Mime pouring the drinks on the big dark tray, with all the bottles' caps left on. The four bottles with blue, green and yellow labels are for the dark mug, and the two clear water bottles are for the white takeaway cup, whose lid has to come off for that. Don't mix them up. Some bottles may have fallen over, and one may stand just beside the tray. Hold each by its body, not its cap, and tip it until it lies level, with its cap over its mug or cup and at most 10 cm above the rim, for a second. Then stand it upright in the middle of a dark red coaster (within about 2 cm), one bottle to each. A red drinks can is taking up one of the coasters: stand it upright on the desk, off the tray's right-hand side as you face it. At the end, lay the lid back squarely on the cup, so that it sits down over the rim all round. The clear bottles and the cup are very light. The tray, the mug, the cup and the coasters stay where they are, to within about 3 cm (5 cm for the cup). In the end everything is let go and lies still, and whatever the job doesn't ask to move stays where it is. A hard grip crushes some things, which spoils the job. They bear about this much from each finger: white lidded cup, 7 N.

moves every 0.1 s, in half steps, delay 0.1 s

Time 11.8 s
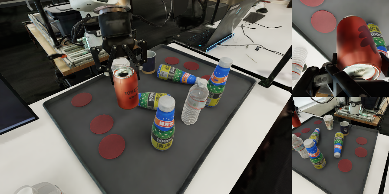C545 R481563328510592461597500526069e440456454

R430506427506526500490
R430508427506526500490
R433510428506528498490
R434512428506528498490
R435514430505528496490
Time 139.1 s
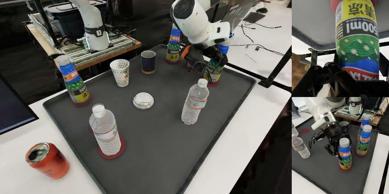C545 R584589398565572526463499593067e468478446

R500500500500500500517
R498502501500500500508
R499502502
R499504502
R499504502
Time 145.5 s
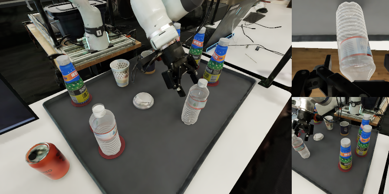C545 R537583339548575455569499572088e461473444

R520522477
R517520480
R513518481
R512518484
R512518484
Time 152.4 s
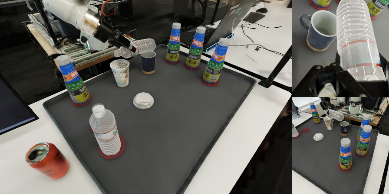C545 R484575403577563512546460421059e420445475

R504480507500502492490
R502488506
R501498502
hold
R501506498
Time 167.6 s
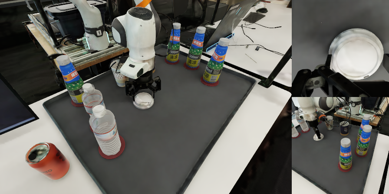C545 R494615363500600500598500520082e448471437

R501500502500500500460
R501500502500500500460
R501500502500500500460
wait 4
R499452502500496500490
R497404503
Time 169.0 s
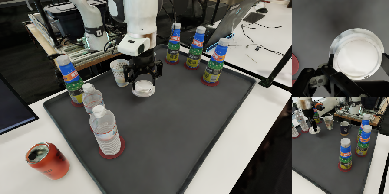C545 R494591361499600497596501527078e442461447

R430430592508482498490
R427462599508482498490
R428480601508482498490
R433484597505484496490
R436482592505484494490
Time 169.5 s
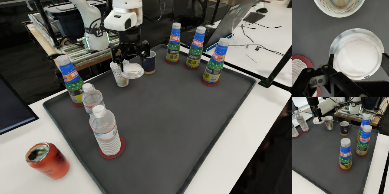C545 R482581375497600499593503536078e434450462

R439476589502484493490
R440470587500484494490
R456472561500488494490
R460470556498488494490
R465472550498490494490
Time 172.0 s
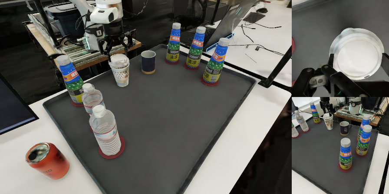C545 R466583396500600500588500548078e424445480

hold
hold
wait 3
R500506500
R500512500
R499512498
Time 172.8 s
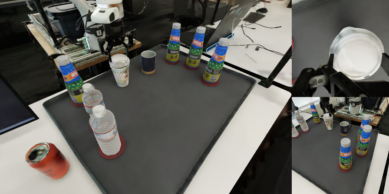C545 R467583396500600500588500548078e425445479

R501516498
R503518495
R503520495
R501516496
R501510498
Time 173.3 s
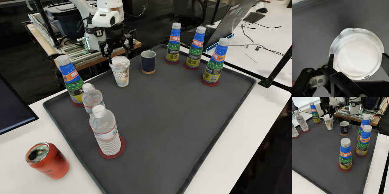C545 R467586396500600501588500548078e426445477

R501504498
hold
hold
R501500498498500501514
R501500498500500500510
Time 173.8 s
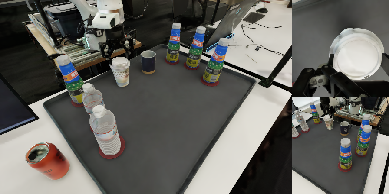C545 R467587396500600501588500548078e426445476

R499500498500500500510
R499500498500500500505
hold
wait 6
R498456501
R500410500
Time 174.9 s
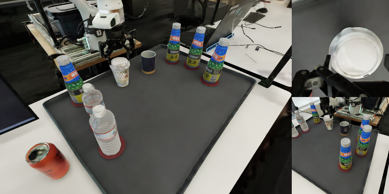C545 R467586396500600501588500548088e426445477

R497368503
R495340510
R492374515
R491422519
R490466522
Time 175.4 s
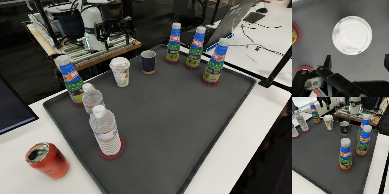C545 R468567393500600499588501548088e421444487

R492492521
R492500521
R491500519
R494498516
R498498513
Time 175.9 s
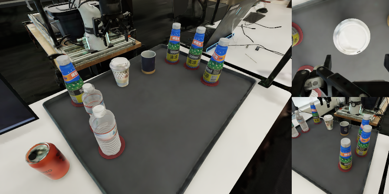C545 R467565394499600500588500547088e420444490

R500496508
R502496506
R501496504
R501498504
hold
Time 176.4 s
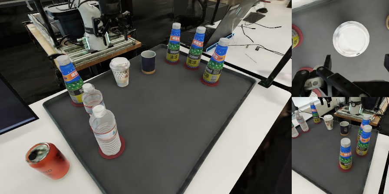C545 R467564396500600501588500548088e420444491

hold
hold
hold
hold
hold
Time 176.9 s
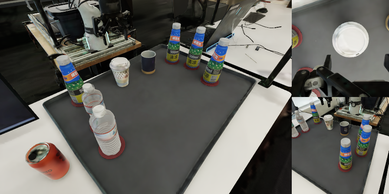C545 R467564396500600501588500548088e419444491

hold
hold
hold
hold
hold
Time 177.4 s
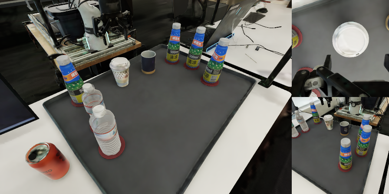C545 R467564396500600501588500548088e419444491

hold
hold
hold
hold
hold
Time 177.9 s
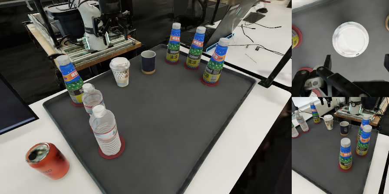C545 R467564396500600501588500548088e419444491

done
